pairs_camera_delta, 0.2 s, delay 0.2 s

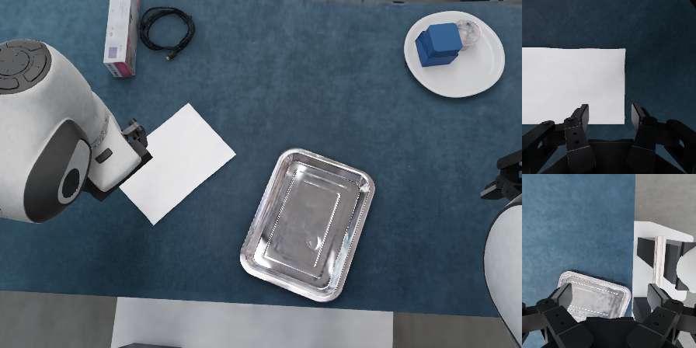R 270 69 496, -2 32 95, -7 94 -32, 85. L -233 -7 722, 0 30 96, -72 66 -20, 50. Camera 794, 0 -29 -96

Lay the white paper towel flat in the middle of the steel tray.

R: rotation rx=+0.0 ry=+0.0 rz=-0.1 | L: position x=-6 y=+25 z=+43 rotation rx=+0.1 ry=+0.2 rz=+0.5 grip=-1
